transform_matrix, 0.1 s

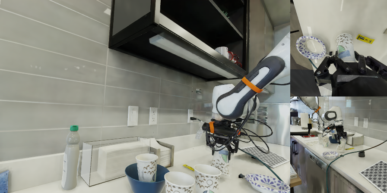R 538 -240 101, 7 -20 -98, 99 17 4, 68. Camera 237 531 316, 75 -65 7, -66 -75 6
matrix: -0.153 0.985 0.075 0.538 0.965 0.166 -0.204 -0.240 -0.213 0.041 -0.976 0.101; gripper: 0.068

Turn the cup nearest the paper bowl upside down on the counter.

matrix: -0.189 0.974 0.122 0.524 0.891 0.223 -0.395 -0.231 -0.412 0.034 -0.911 0.103; gripper: 0.067
